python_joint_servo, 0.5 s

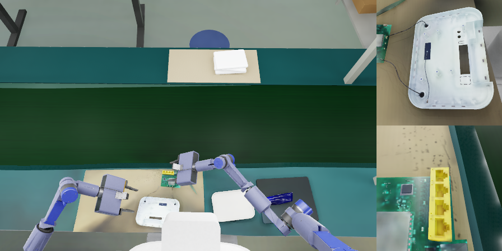R joints -52 91 48 -66 60 56 -62, 464 103 53, 6 77 -63, 100 -8 -1, 82. L joints 65 63 -68 -115 -73 87 53, 297 252 167, -5 -74 -67, -100 7 0, 82. Camera 44 -2 1351, 46 2 -89, 2 -100 -1
right.servo_j([-0.899, 1.584, 0.833, -1.147, 1.054, 0.980, -1.077])
right.gripper.move(0.082)
left.servo_j([1.140, 1.105, -1.180, -2.007, -1.275, 1.514, 0.925])
left.gripper.move(0.082)

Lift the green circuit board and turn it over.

right.servo_j([-0.894, 1.607, 0.831, -1.100, 1.049, 0.955, -1.106])
right.gripper.move(0.052)
